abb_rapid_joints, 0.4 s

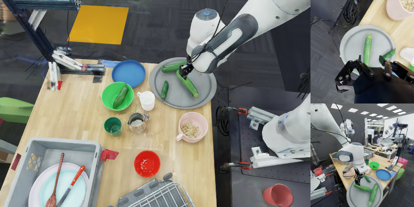R joints -19 14 -12 -144 8 157 12, 387 -250 117, -1 1 -100, 78 62 -1, 70. Camera 480 323 909, 6 -45 -89, -99 -14 0
MoveAbsJ [-19.2,14.5,-12.2,-143.9,8.0,157.1,12.2], vmax, fine, tool0;
g_MoveTo 70.4;

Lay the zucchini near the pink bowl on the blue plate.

MoveAbsJ [-20.6,17.5,-11.4,-141.9,10.6,159.0,11.2], vmax, fine, tool0;
